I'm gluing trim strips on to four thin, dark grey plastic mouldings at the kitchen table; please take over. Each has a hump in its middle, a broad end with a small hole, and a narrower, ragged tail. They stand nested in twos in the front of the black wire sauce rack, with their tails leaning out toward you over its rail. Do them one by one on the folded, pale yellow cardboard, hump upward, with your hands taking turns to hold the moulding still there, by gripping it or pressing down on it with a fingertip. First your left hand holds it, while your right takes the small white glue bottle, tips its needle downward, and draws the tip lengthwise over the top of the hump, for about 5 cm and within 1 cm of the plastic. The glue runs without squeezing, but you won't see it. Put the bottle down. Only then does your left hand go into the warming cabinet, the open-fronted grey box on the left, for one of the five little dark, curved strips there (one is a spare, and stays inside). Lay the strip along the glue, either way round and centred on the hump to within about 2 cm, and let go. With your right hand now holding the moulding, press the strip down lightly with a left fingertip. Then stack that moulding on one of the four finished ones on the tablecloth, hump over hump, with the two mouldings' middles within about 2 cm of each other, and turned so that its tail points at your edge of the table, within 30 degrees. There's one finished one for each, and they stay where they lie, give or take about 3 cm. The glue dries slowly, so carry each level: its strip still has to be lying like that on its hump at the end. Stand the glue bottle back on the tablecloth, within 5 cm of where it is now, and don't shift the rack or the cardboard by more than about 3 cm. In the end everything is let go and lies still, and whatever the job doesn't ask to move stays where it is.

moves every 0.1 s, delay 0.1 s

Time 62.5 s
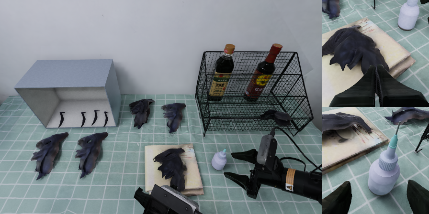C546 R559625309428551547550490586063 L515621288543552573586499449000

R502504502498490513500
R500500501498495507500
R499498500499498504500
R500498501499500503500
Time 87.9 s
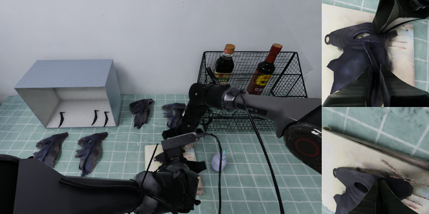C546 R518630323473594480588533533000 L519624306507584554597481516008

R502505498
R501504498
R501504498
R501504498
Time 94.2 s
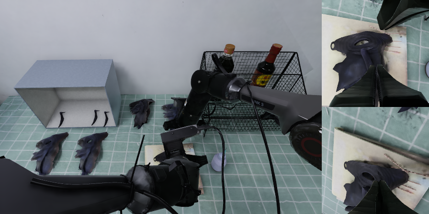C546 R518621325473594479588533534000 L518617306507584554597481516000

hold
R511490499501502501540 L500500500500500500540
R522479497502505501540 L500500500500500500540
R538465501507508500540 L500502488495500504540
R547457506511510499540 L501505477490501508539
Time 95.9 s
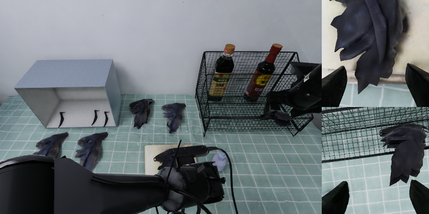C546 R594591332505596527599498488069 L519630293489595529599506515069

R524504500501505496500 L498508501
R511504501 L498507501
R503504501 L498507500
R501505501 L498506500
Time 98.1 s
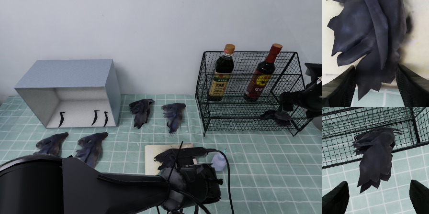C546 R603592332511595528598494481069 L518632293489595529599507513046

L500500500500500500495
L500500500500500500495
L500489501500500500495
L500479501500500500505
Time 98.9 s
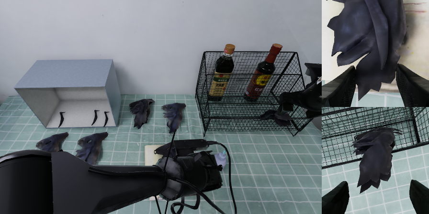C546 R603592332511595528598494481069 L518626299489595529599508510046

L502490561500509499500
L503495564500510499500
L504496565500511499500
L505496565499511499500
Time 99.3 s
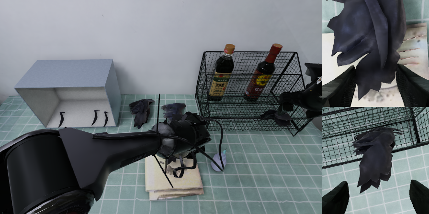C546 R603592332511595528598494481069 L517624319492595530600508501046

L505497562499511499500
L504498559499510499500
L503499550499509499500
L503500543500508499500
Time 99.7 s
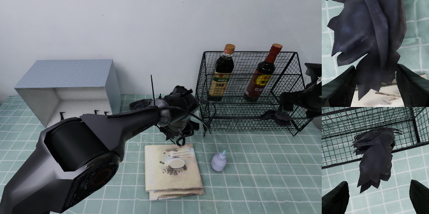C546 R603592332511595528598494481069 L517625341496595530599508489046

L504499531500506499500
L505498523500504498500
L505496512500502498500
L505494505
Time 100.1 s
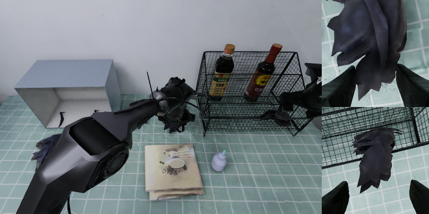C546 R603592332511595528598494481069 L516627351497595530598509483046

L505493501
L505493500
L505493500
L505493499
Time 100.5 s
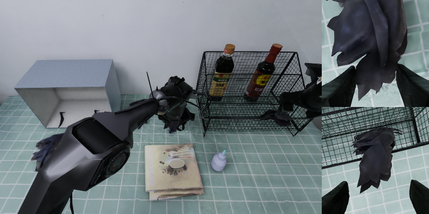C546 R603592332511595528598494481069 L516627352497595530598509482046

L504495500
L502496499
L502497500
L501497500
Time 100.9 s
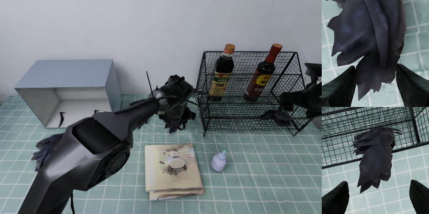C546 R603592332511595528598494481069 L517627352498595530598508483046

L501497500
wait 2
R500509507493502501500 L500504501496501499500
R501518513487504502500 L501510501492501498500
R501524515487505502500 L500514501492501498500
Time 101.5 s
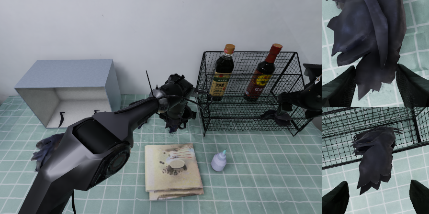C546 R603594334511596524598493480069 L518626352499596529598506482046

R501525512490504502500 L497518500492500499500
R501520508495502501500 L497517500495500500500
R501514505 L498514500
R500506504 L498510500
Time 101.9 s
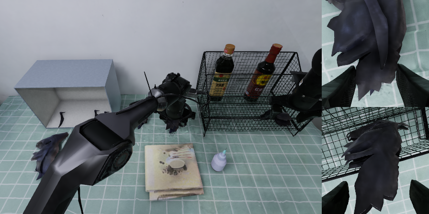C546 R604603337510599512597492477069 L518629352502598522598503481046

R499502503 L498508501
R499500502 L498507501
L498507501
L498507501
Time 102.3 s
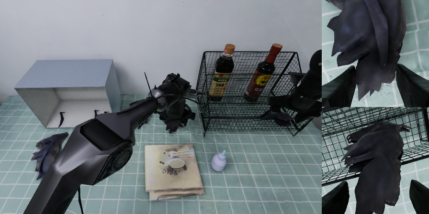C546 R604604337510599513597493478069 L518630352501598522598503481046

L498507501
L498507501
L499505501
L499503500
hold
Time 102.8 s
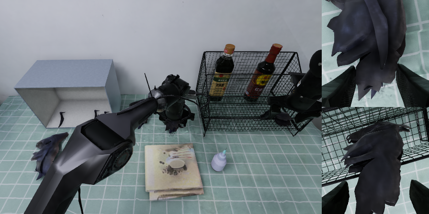C546 R604604337510599513597493477069 L517631352501598521598503481046

hold
hold
R500500500501500500495 L500500499500500500518
R500500500500500500495 L500500499500500500518
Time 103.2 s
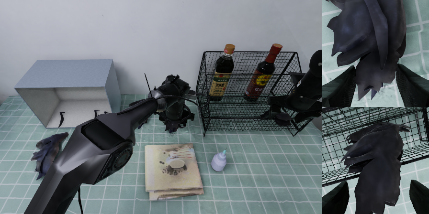C546 R604604338511599513597493477069 L517632352501598521598503481049

R500500500500500500490 L500500499500500500511
R500500499500500500490 L501498500
R500500499500500500490 L501497501
R500500499500500500490 L501497501
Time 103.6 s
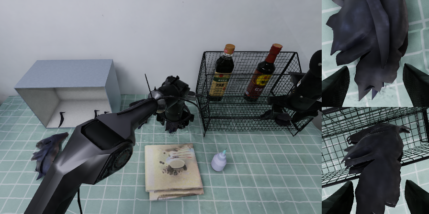C546 R604604338511599513597493477057 L517632352501598521598503481063

R500500499500500500490 L501497501
R500500499500500500490 L501497501
R500500500500500500490 L501498501
R500500500500500500495 L501498500
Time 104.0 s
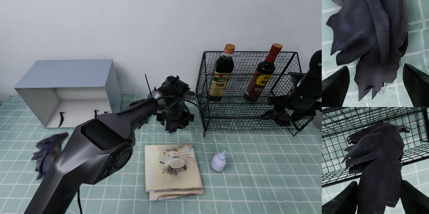C546 R604604338511599513597493477047 L517632352501598521598503481063

R500500500500500500495 L501498500
R500490497502500500495 L500490496
R500479494503500500505 L499482492
R499469489510500500500 L495472481499501500500
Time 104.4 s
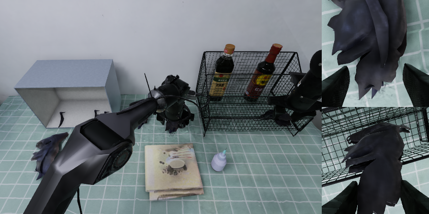C546 R604603337511598514597493477047 L517630352502598522598503481063

R499463484515500500500 L490466472498502500500
R500463479526500500500 L485475466497504496500
R500464477534500500500 L484484464498506492500
R495471477540499502500 L483494466500506489500
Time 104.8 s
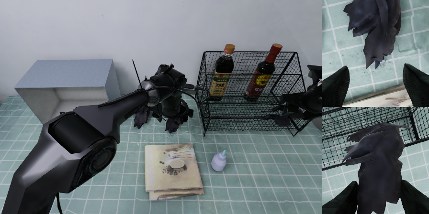C546 R604592331511594533597497476047 L514619344505598521598499479063

R490476479542499503500 L480498469502505487500
R468486480540496508500 L478498470505504486500
R449492481537494513500 L478497469508503486500
R432498480532490518500 L477497467511501486500
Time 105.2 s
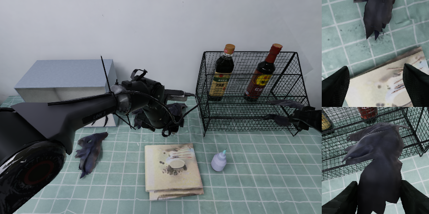C546 R598588321504572569597514480047 L508617332521595523595486473063

R424501480528488520500 L477497467513500487500
R427505481520487519500 L475498465516500489500
R433508482514487518500 L473498464519499491500
R439512484506487514500 L471499461523499494500
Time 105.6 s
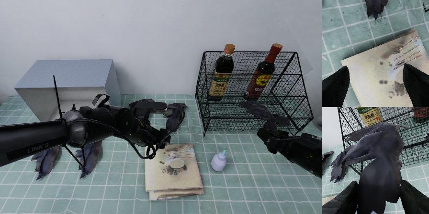C546 R572591313477550583593537503047 L500614320534587536592477470063

R442515485502488511500 L470500459525500497500
R445520486497490504500 L469500455528503501500
R448527486495492498500 L467500453530506504500
R449533487494494491500 L470500462526506507500
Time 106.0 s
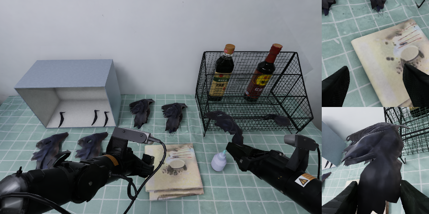C546 R551597306458545578586548518047 L491614305538572558591483462063

R448536487495496486500 L474500471521505507500
R445534488500499482500 L485500485513504505500
R444532488503501479500 L491501493506502503500
R451531490506504479500 L496502497
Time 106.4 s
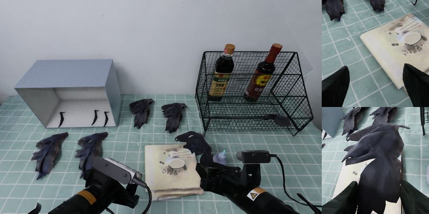C546 R533611299462558572592534522047 L484613296538560571589497455063

R457533490507505480500 L498503497
R470531492506503484500 L498504497
R480527494504501487500 L498504497
R490516498502501493500 L498503498
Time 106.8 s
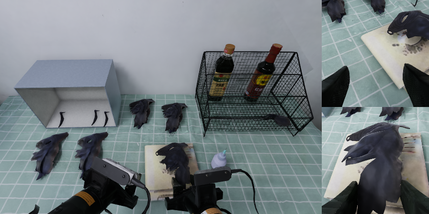C546 R520622295475559576597512522047 L484613296538560571589498455063

R495506500501501496500 L499502499
R498500502
R498499502
R498499502
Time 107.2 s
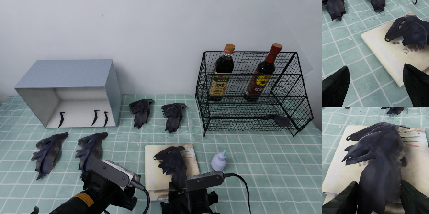C546 R519625294478560577597508522047 L484613296538560571589498454063

R498499502
R499499502
hold
hold
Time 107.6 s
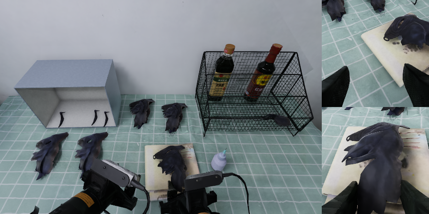C546 R518625295479560577597507521047 L484613296538560571589498454063

hold
hold
R499508499501501500500
R499515499502501500500
R499516499
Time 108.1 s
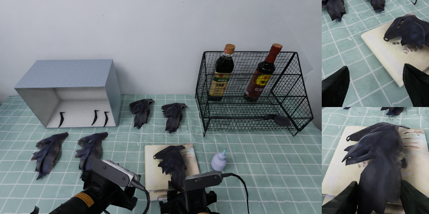C546 R519626295480559578598506520047 L484613296538560571589498454063

R497513499
R497507499
R498503499
R498501499
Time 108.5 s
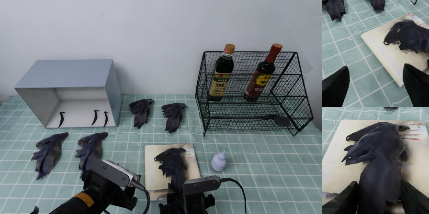C546 R519630295481558579598506519047 L484613296538560571589498454063

hold
hold
hold
hold
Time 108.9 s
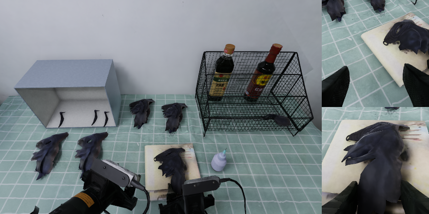C546 R518630295481558579598506519047 L484613296538560571589498454063

hold
hold
hold
hold
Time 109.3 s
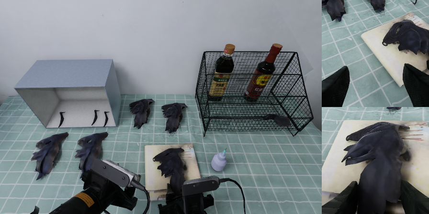C546 R518630295480558579598507520047 L484613296538560571589498454063

R502501500500500499517 L500500500500500500460
R501501500500500499518 L500500500500500500460
R501501500500500499512 L500500500500500500460
L500500500500500500470
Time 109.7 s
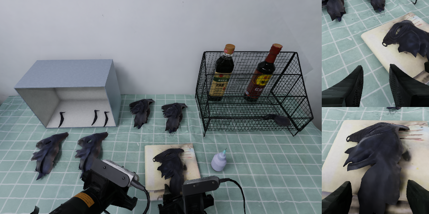C546 R518630295480558579598507520063 L484613296538560571589498454023

L500500500500500500484
hold
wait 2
R503488494500499502500
R505476488500498504500
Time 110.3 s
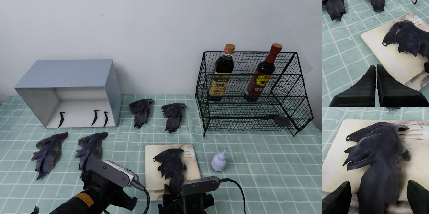C546 R518630294480558579598507520064 L484613296538560571589498454000

R514466488500489508500 L514501496501502499500
R523461491500481510500 L528501493501504498500
R528471497499475508500 L548503489502504496500
R530482502498473504500 L562503489503502494500
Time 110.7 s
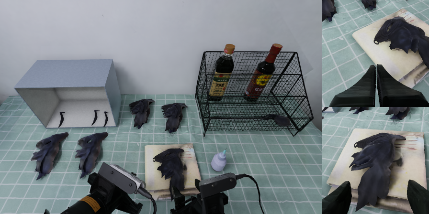C546 R524620291465556575593513534064 L489615293541560569586501449000

R529488504500475499500 L565507489504499493500
R530491503503476495500 L562511490505497494500
R529494505508479490500 L547511492504496494500
R529497506511481486500 L534509495504495495500
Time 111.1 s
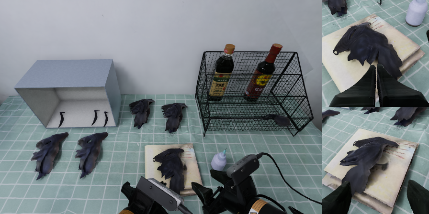C546 R535616294448556564582511556064 L510620289544556570584501446000

R527500508513483483500 L518503499502496496500
R527502510515484481500 L509499502501496496500
R526506511513486483500 L503497503500497497500
R524507512511487485500 L502496502500497497500
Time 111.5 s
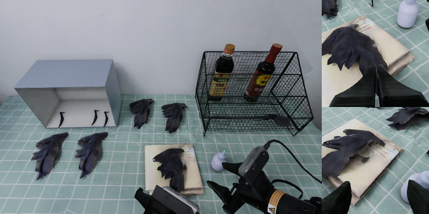C546 R545617298447557563570487570064 L515622288544553572585502447000

R521510514507488492500 L503496502499498497500
R519512514503488497500 L503496502499498497500
R515511515499488506500 L502497502499498497500
R513509517496488512500 L501498501
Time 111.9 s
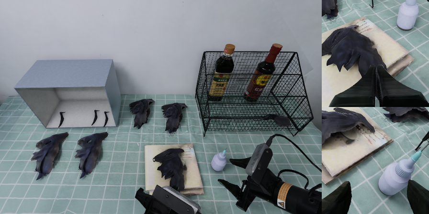C546 R554622302446559559559477577064 L516622288544553573586500448000

R512508517495486519500
R513508516495484523500
R511506512497484521500
R509503509499485517500
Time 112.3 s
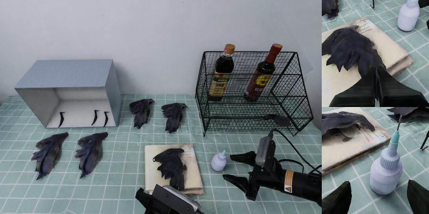C546 R558626307427551546550493587064 L516622288544553573586499449000

R505500505500491511500
R503499503501496506500
R502498502
R502498503
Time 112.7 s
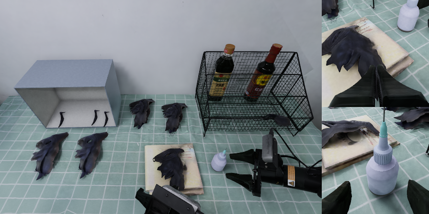C546 R559627309417542537541500591064 L516622288544553573586499449000

R502498503
R503498504
R502499503
R501499502
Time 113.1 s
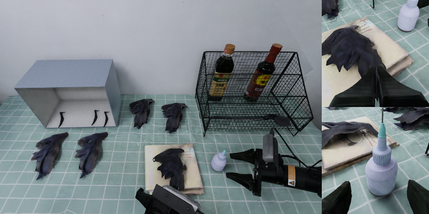C546 R559627309417541538541500591064 L516622288544553573586499449000

hold
hold
R492503505 L504509505
R483507510 L508518510
R477509514 L509522509
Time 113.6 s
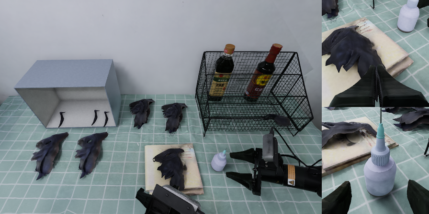C546 R558627310417541537541500591064 L517622289544552573587498450000

R477510515 L508521507
R486507511 L505517503
R494503507 L502515502
R498501504 L501514500
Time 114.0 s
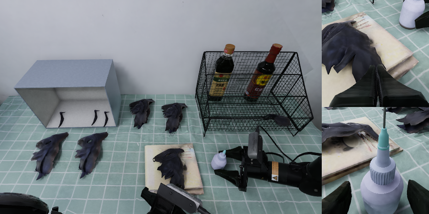C546 R551630313417541537540500591064 L519628291544552573587498450000

R499500502 L501514500
L500511500
L500507500
L500506499
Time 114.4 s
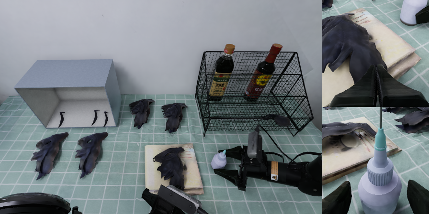C546 R552630313417541538541500591064 L519631292544552573587497450000

L499506499
L499506499
L499506499
L499505499
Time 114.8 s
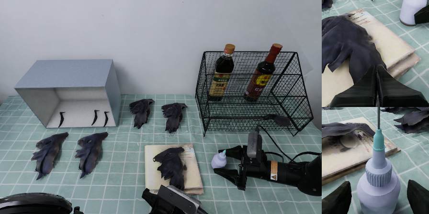C546 R551630314417541538542500591064 L519631292544551574586498450000

L499505499
L499504499
L499504499
L499504499
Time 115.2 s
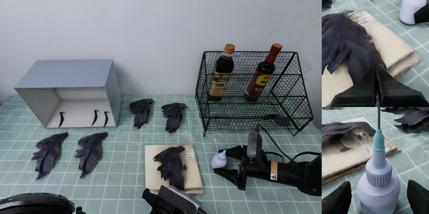C546 R551630314417541538542500591064 L519631292544551574586498449000

L499504499
L499503499
L499503499
L499503499
L499503499
L499503499
L499503499
L499503499
L499503499
L499503499
R500500500500500500495 L499503499
R500500500500500500495 L499503499
R500500500500500500490 L499503499
R500500500500500500490 L499503499
R500500500500500500490 L499503499
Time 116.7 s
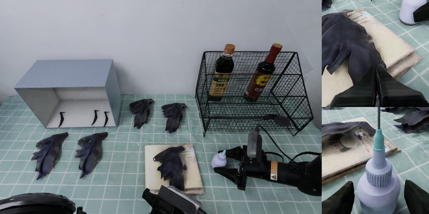C546 R551630314417541538542500591055 L519631292544551574586498449000

R500500500500500500490 L499503499
R500500500500500500490 L499503499
R500500500500500500490 L499503499
R500500500500500500490 L499503499
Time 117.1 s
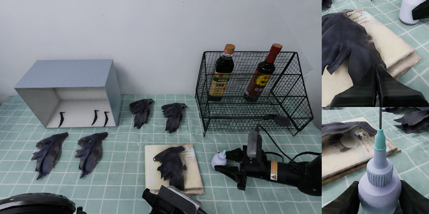C546 R551630314417541538541500591043 L519631292544551574586498449000

R500500500500500500495 L499503499
R500500500500500500495 L499502499
R499488500500502498495 L499502499
R497475500500504495505 L499503499
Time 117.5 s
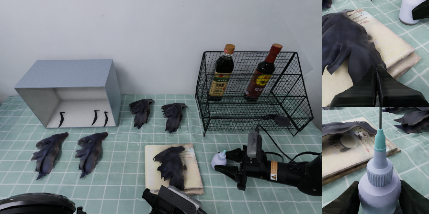C546 R551630314417541538541499591043 L519631292544551574586498449000

R492470500499511491500 L499503499
R487472498498518488500 L499503499
R484477498497523489500 L499503499
R484479499495526492500 L499503499
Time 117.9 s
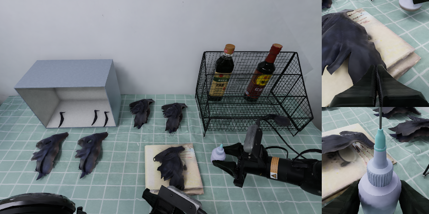C546 R548620313427550547551492586043 L519631292544551574586498449000

R485478501490528500500 L499503499
R485478501485530506500 L499502499
R482480499476532514500 L499503499
R478479501470534519500 L499503499
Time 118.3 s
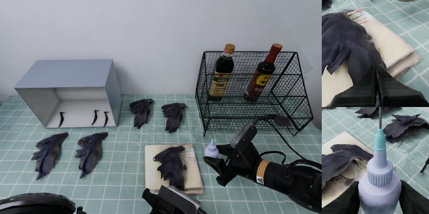C546 R541614312444558560573498569043 L519631292544551574586498449000

R472483500460534522500 L499503499
R468488498453533523500 L499503499
R468492496449532525500 L499503499
R469496494448531526500 L499502499
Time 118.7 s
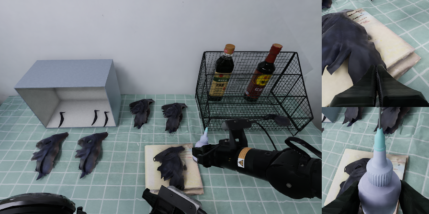C546 R533609312453572551588537528043 L519631292544551574586498449000

R471496493450530528500 L499503499
R474494496451530529500 L499503499
R476492498451530530500 L499502499
R476490498451529532500 L499503499
